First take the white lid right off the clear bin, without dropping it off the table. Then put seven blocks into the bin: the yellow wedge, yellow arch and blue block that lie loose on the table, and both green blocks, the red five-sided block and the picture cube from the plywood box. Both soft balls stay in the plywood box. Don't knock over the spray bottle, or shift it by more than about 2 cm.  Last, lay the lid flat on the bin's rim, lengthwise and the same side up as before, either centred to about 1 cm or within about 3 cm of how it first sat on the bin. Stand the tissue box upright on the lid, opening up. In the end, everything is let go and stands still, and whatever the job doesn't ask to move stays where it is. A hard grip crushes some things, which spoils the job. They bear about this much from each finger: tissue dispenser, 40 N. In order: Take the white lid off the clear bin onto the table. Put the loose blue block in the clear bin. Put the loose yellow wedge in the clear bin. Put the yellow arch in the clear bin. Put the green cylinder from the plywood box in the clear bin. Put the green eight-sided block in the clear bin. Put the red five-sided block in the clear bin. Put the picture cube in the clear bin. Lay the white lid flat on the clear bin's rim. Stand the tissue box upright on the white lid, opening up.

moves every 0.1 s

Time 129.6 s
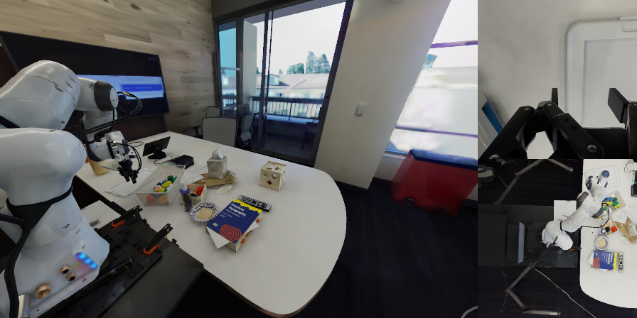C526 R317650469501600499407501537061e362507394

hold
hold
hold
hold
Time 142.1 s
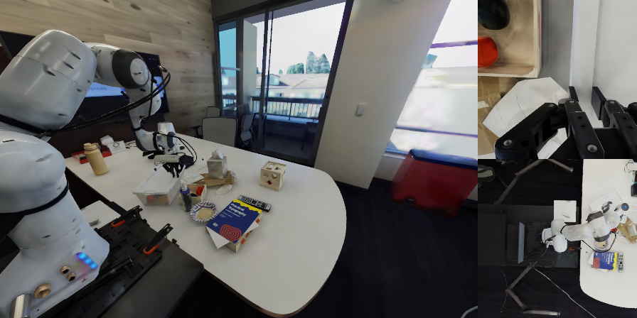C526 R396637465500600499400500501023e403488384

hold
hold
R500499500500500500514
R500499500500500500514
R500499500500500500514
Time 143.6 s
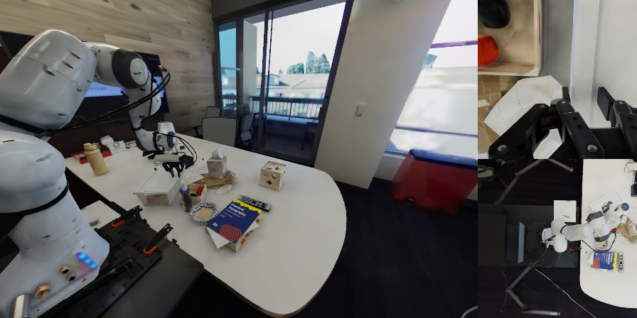C526 R397635465500600500400500501041e403487384

R519469509501502499506
R533464515502504499500
R549464521502506498500
R559465528502507498500
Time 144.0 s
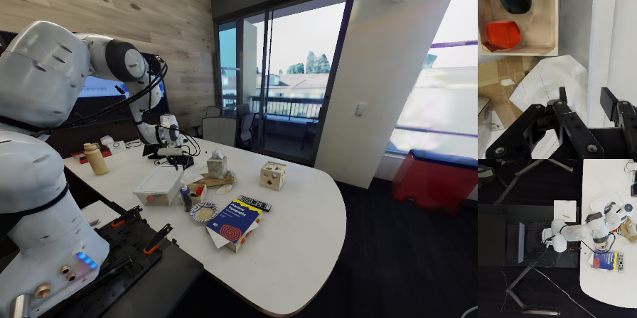C526 R406625471504600505400503506044e404484380

R565468532502507498500
R565470536502506499500
R565472537502506499500
R564473539502506499500
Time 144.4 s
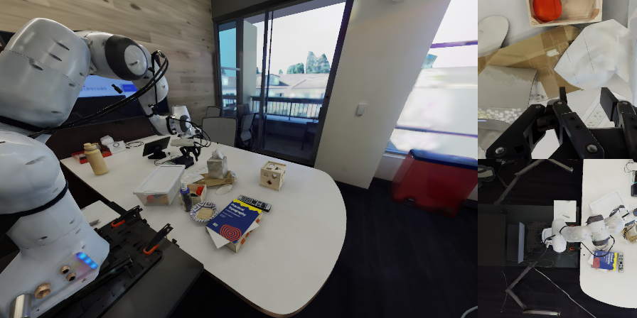C526 R427613481509599509401508515044e408483379

R560477538502505499500
R557482538502505500500
R546490532501503501500
R537496527501502502500
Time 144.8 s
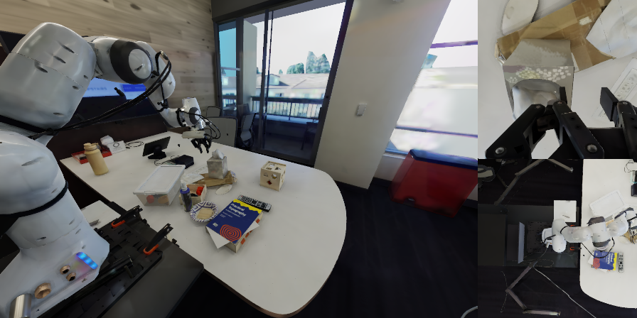C526 R443604490513598513403510522044e411486379

R522503518
R511507511499499503500
R504510506498498503500
R501510503497498503500
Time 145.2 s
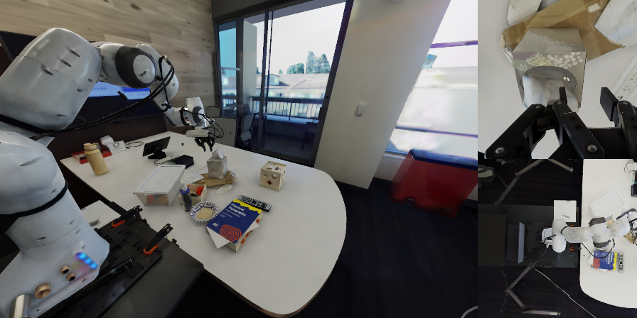C526 R447603493514598514403510523044e412488380

R501509502497498503500
R501508502497498503500
R500507503498498502500
R500505503
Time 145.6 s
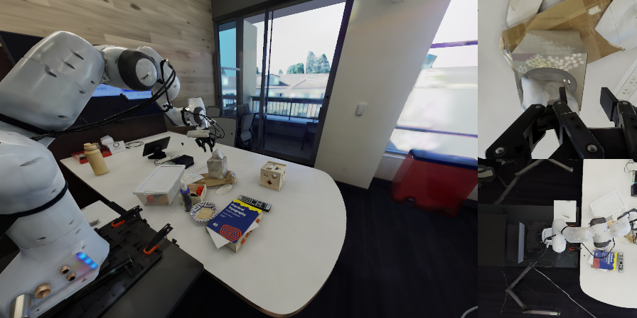C526 R448605494512599512403509522044e413490381

R499503502
hold
hold
R500498499
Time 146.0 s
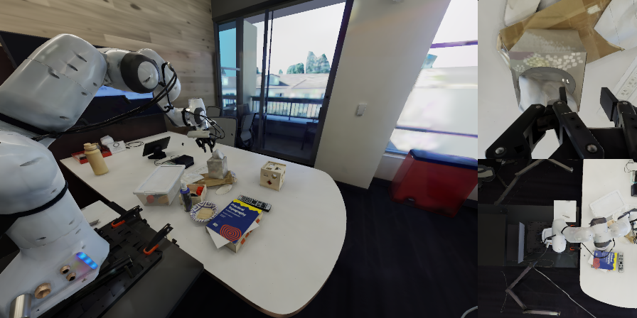C526 R447606494511599512403509521044e413491382

R500498498
R500499498
R500499498
R500499498
R500499498
R500499498
R500499498
R500499498
R500499498
R500499498
R500499498
R499499498
R499499498
R500510503500501500500
R501521509
R501530512
R503536515
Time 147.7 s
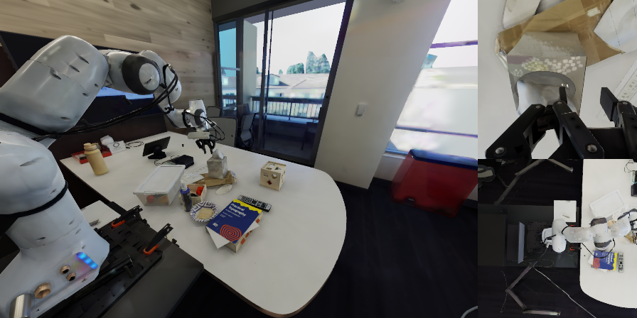C526 R447609494511599511403508521044e414493383

R504531517501502500500
R505528519502502499500
R505524519503502498500
R505522519503501498500
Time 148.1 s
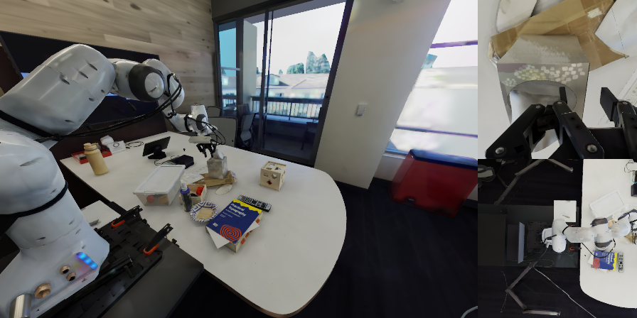C526 R447616494509599510403507522044e415498385

R505520518503501498500
R505516517503501497500
R505515516503501497500
R505515515503501497500
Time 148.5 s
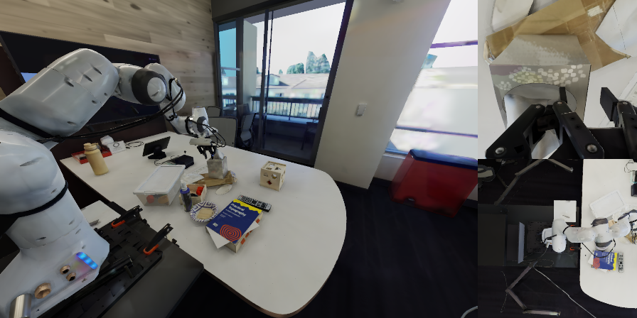C526 R447619495509599510403506522044e415500386

R505516514503501497500
R506517514503501497500
R506514513503501497500
R506511513503501497500
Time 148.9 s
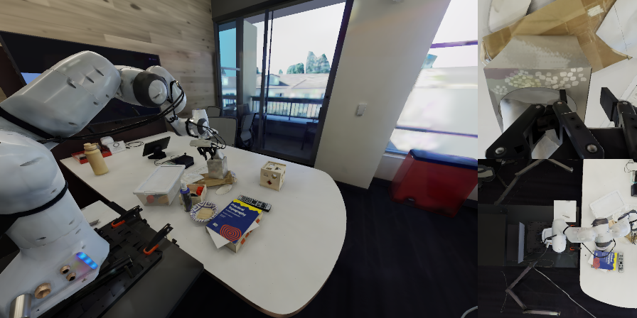C526 R447622495508599510403506522044e416502387

R506509513502501496500
R506507513502501496500
R506507513502501496500
R504507512502501497500
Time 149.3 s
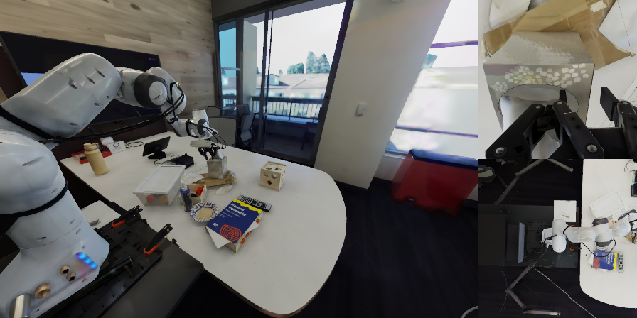C526 R448622497510599511403507522044e415503388

R503506508
R503504505
R503501501
R502498500
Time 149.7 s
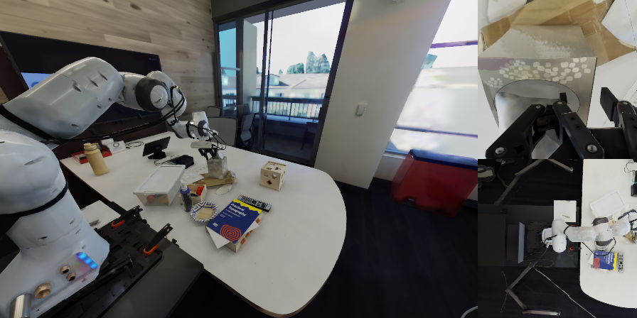C526 R449624499512599512403509523044e415506389

R501497499
R499498498
R499499497
R499499497
R499499497
R499499497
R499499497
R499499497
R499499497
R499499497
R499499497
R499499497
R499499497
R499499497
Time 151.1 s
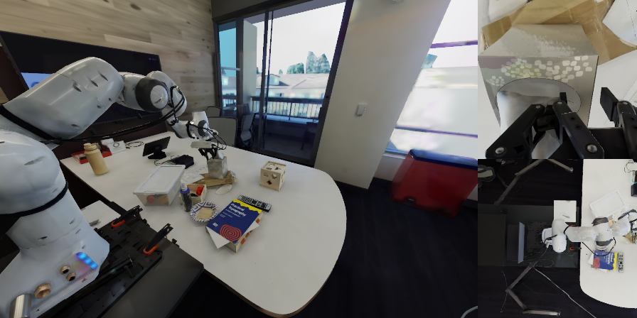C526 R449624499512599512403509523044e415506389

R499499497
R499499498
hold
hold
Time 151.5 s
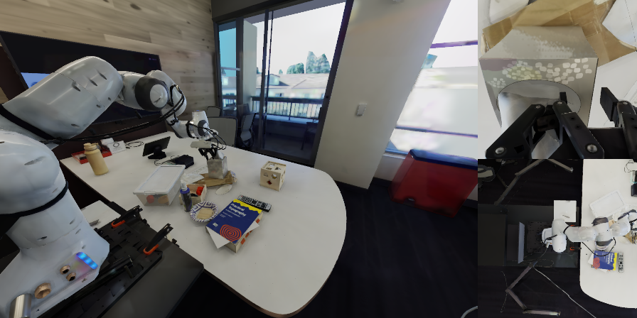C526 R449624498512599512403509523044e415505389

hold
hold
hold
R500500501500500500460
R500500501500500500460
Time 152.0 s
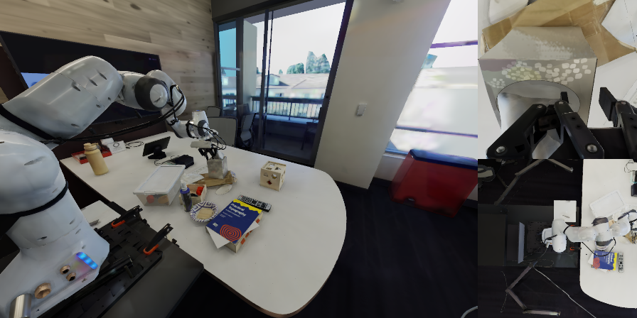C526 R449624498511599512403508523037e415505389

R500500501500500500460
R500500501500500500469
R501500501500500500479
R501500500500500500488
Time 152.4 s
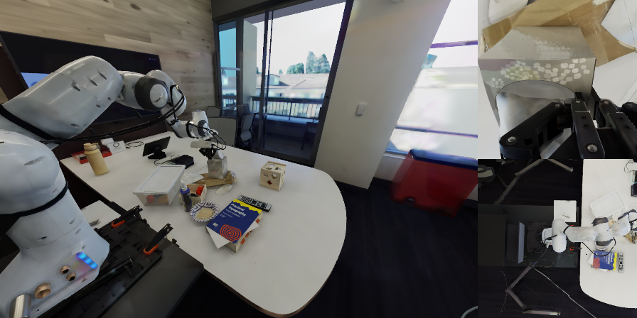C526 R449624498511599512403508523012e415504388

R501500500500500500488
R501500500500500500488
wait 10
R499488501
R498476500
R486466493500499500490
R474460485501498501490
R453462471501496501490
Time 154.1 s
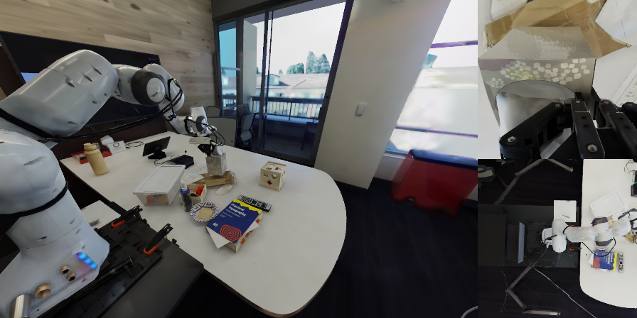C526 R445616498511599513403508522012e413499386

R438465459501496502490
R429467452502496502490
R426468448502496501490
R426468447503496500490
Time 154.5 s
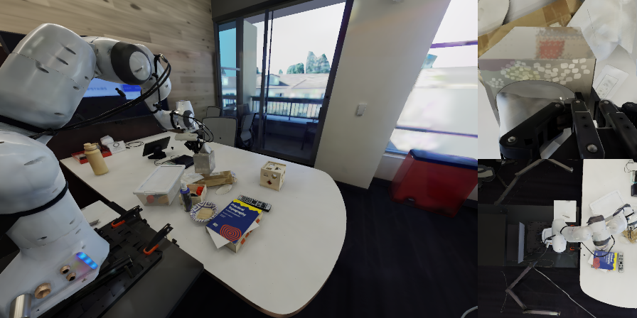C526 R425608488507599513401505516012e408484379

R426468449503496500490
R425469453503496500490
R425470457504497501490
R423474465505496501490
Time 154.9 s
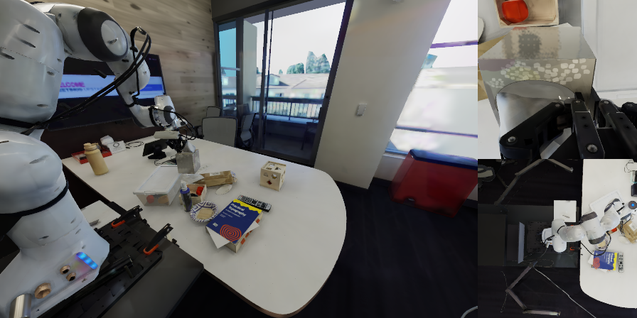C526 R402600476505599514401504511012e399471370

R421477471505496501490
R419484481505496502490
R417489491505497502490
R424500499505496502490
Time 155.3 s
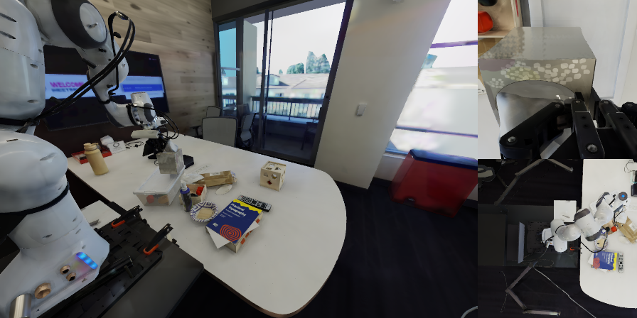C526 R377597470503599516400502505012e391466365

R431510504505496502490
R456520506505497502490
R477528508504499503490
R493528510504500502490
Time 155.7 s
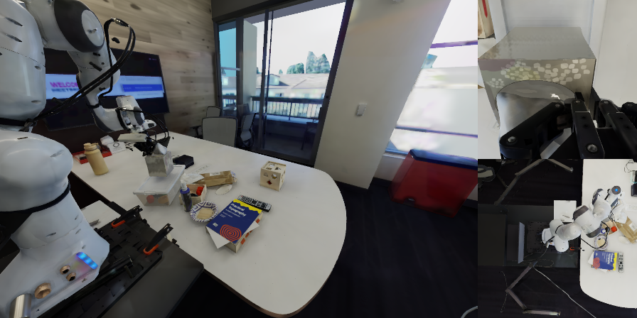C526 R363602468502598518400502501012e387467367

R500525512503501502490
R500520512503501502490
R497517512503501501490
R495510513504501501490
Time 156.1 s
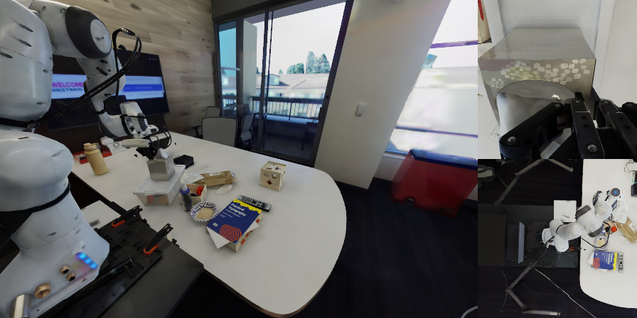C526 R364608467501598518400501501012e388470371

R495505514504501501490
R495504513503501501490
R496504513503501501490
R496504513503501501524
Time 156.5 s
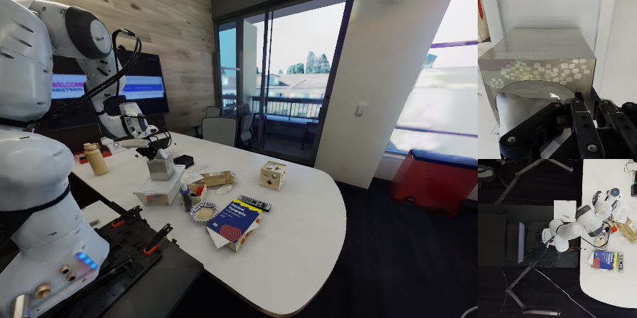C526 R364608468501598518400501501012e387470371

R496504513503501501524
R496503511502501501524
R497502509501501501515
R499501506501500501506
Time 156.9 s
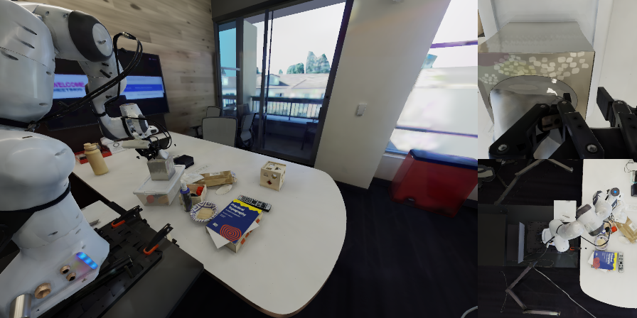C526 R363609470501598520400500501036e387471373

R500500503
hold
R501499498
R500498498
R500498498
R500498498
R500498498
R500498498
R500498498
R500498498
R500498498
R500498498
R500499498
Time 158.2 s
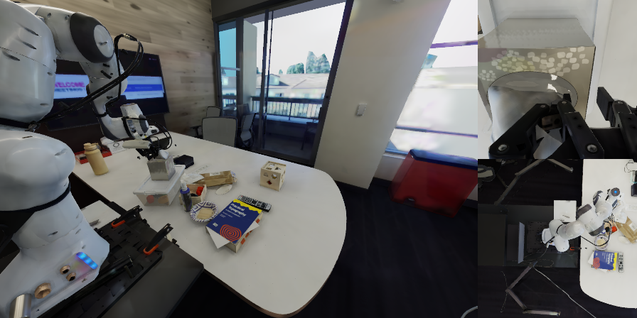C526 R362609471500598521400500502036e387472373

R500499498
R501500497
R501500497
R501500497
R501500498
hold
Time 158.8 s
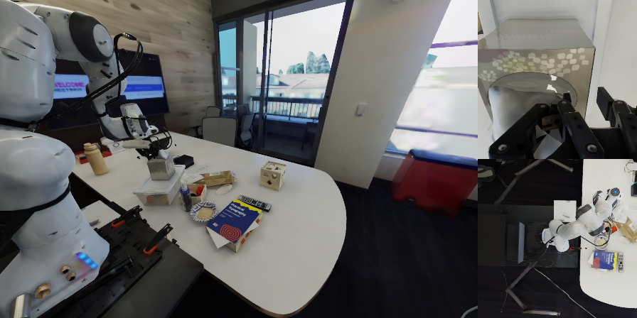C526 R363609471500598521400500501036e387472373

hold
hold
hold
R499488497
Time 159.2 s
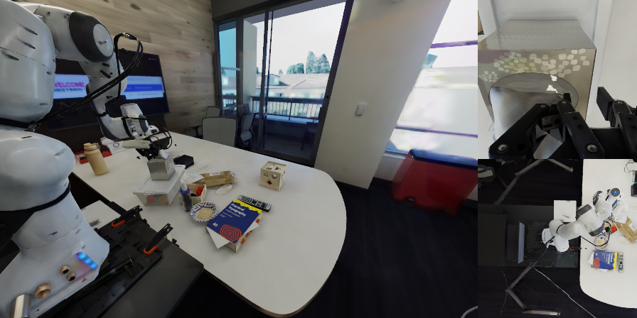C526 R363609471500598521400500501036e387471372

R499477495
R500459491
R502446487
R504437483
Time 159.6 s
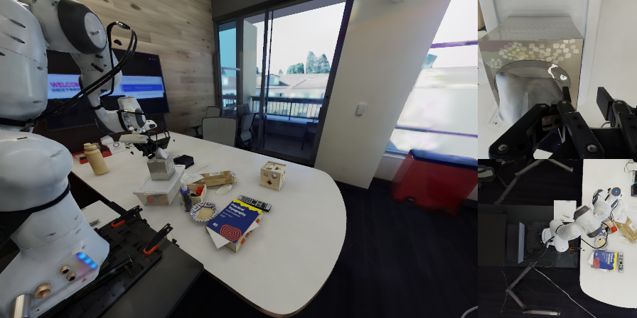C526 R361598470498598522400498501036e387466366

R504434480498501497500
R504441480498501497500
R504449481
R503468486
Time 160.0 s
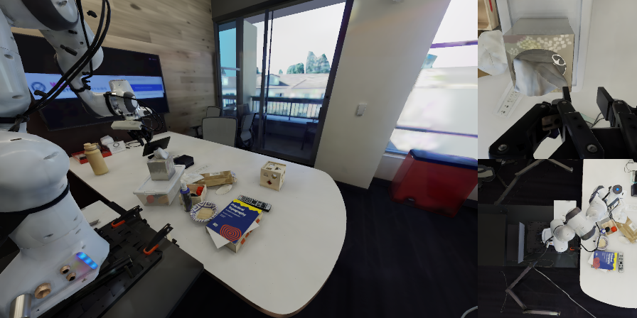C526 R362581466500598522400499502036e384459354

R504484491
R503496495
R502501497
R502502499
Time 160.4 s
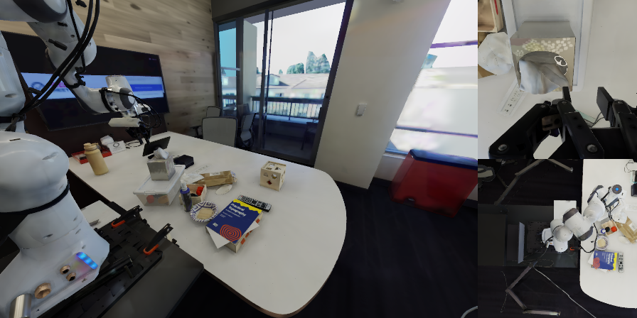C526 R362578464501598521400500502036e383457350

hold
hold
R499499502
R499499502
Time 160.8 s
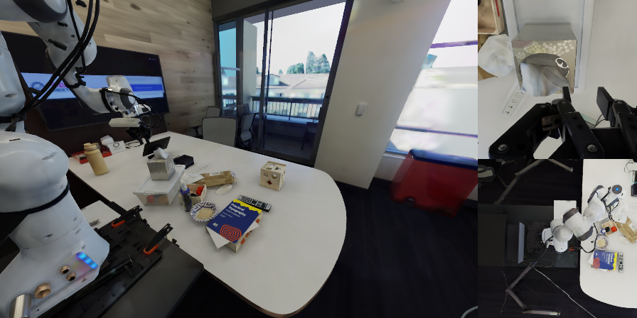C526 R363579464501598520400501502036e383457350

R499499503
R499498503
R499499503
R499500503
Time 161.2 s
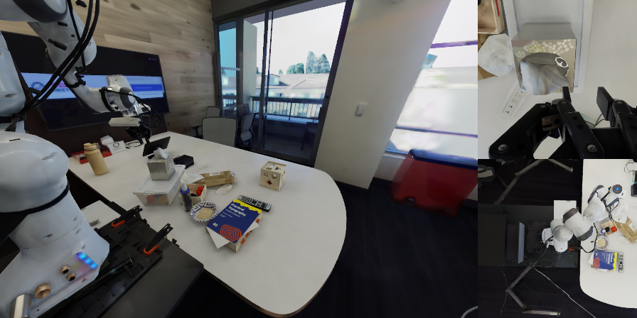C526 R363578464501598520400501502036e383457350

R499501502
hold
R499502501
R499502501
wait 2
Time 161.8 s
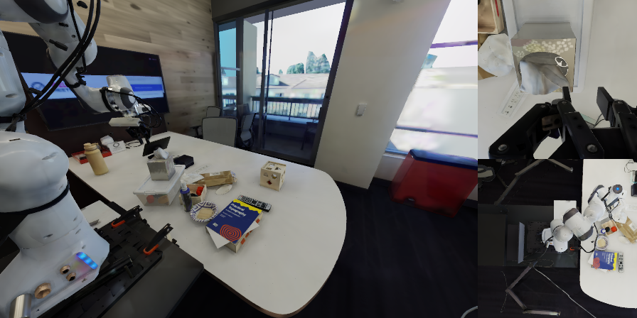C526 R362578464501598520400500502036e383457351

hold
hold
hold
hold
